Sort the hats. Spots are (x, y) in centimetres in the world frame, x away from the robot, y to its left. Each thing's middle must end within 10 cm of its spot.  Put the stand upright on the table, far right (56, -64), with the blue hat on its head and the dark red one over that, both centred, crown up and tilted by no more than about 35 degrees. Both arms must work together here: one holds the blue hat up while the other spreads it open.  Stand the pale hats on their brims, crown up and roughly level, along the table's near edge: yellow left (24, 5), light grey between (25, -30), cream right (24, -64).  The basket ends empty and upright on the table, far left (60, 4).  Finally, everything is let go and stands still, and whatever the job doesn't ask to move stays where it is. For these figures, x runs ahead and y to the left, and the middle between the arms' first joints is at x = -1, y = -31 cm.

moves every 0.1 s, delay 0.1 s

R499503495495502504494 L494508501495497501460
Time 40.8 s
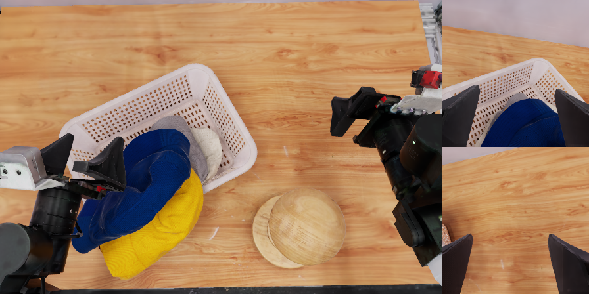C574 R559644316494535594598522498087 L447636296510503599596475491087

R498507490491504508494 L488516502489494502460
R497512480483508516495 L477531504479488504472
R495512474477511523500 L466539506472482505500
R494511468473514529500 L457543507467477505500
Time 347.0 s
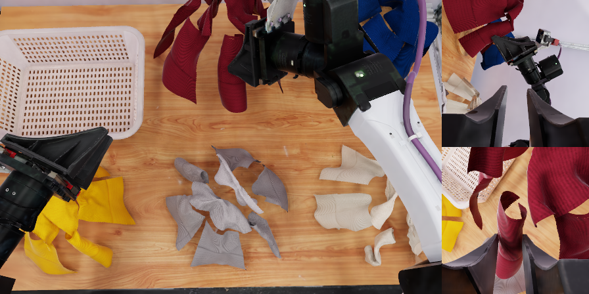C574 R505644332429551549569536563027 L457620290542520589507402519023

R490531502515495506490 L485501480496504505500
R490525503516495506490 L494504485497504503500
R489524504515495506490 L499506489498504503500
R489520505514495505490 L502505491499504502500
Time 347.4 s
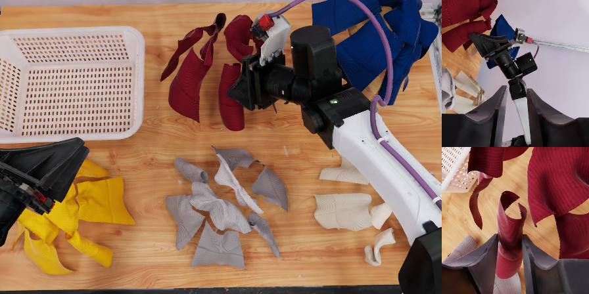C574 R505664331428549549568536563027 L451618286541524588509403522023

R489522505512495505490 L502503493500503502500
R490524504509495503490 L501502494
R491526502507495502490 L500501494
R491523500505495502490 L500501495
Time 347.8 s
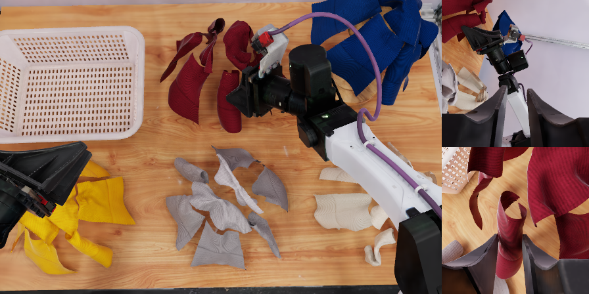C574 R504673332427544552567534566027 L452619285543525587510403523023

R491520500506495502490 L500501497
R492519499505495502490 L500502499
R493521498504496501490 L500503501
R494517496502496501490 L500503501
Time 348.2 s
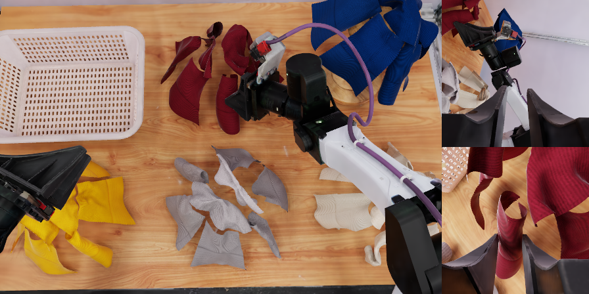C574 R504678333426541553566532568027 L452618284543524587511403521023

R494513495501496500490 L500503501
R495512494500497500490 L500503501
R496512493499497500490 L500503501
R496512493499497499490 L500502501
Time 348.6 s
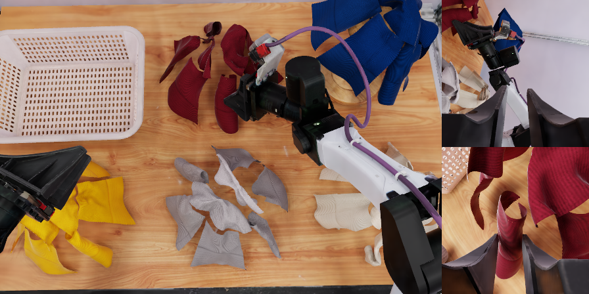C574 R503679333425539553566531569027 L452619284543524587512403521023

R496512493499497499490 L500502501
R497511494499497499490 L500502501
R498510494
R498509494497498500490
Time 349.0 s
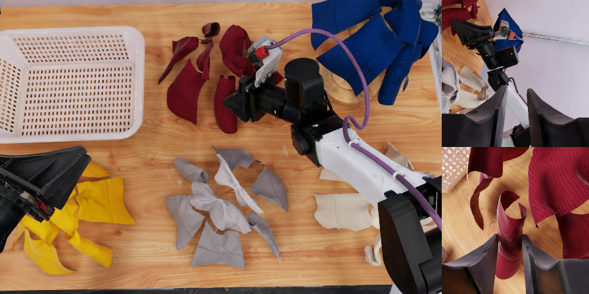C574 R502680333425538553565530570027 L452619284543524587512403521023

R498509494496498500490
R499509494496499500490
R499509494496499500490
R499508494496499500490
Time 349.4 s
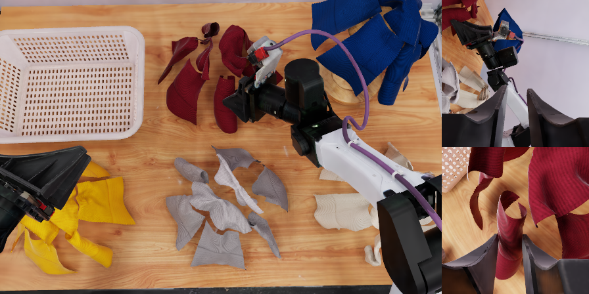C574 R502680333424538553564529571027 L452619284543524587512403521023

R499508494496499500490
R499508495496499499520
R499508495496499499520
R499508495496499499518
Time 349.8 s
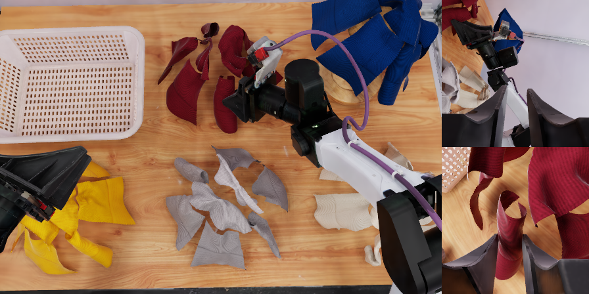C574 R502681332424538552564530571036 L452619284543525587512403522023

R502499500
R503484507504502501500
R502478511506503502500
R502479511506503502500
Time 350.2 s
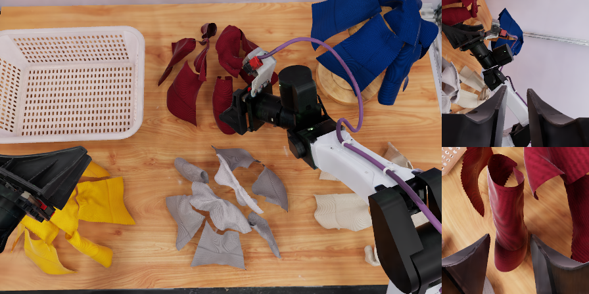C574 R502688329424544547563534570046 L452619284543525587512403522023

R502479510506502502500
R502479510506502502500
R503474510506502501500
R503470509506502501500
